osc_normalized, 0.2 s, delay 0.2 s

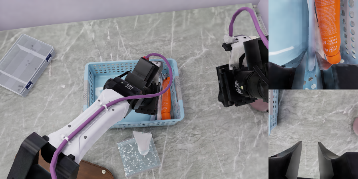R 325 -263 162, 46 5 -89, 12 -99 0, 31. L 354 -79 22, 19 -45 -87, -38 -85 36, 18. Camera 134 15 743, 38 -6 -92, -14 -99 0

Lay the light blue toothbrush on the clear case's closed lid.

[0.000, 0.000, 0.000, 0.000, 0.000, 0.000, 0.32, -0.002, -0.003, 0.001, 0.000, 0.000, 0.000, 0.65]
